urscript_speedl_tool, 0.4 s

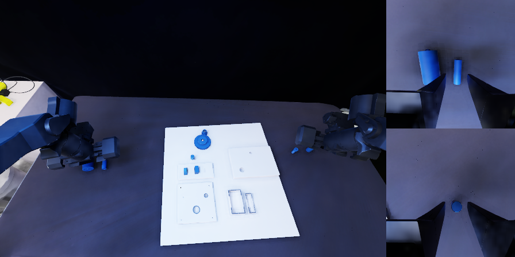R 415 498 258, 12 91 39, 95 0 -31, 35. L -318 501 212, -4 98 17, 98 0 21, 33. Camera 548, -1 84 55, 100 1 0

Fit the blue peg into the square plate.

speedl(in_tool([-0.004, 0.003, 0.007, 0.00, 0.00, 0.00]), a=5) # right
rq_move(255) # right
speedl(in_tool([0.000, 0.000, 0.000, 0.00, 0.00, 0.00]), a=5) # left
rq_move(157) # left
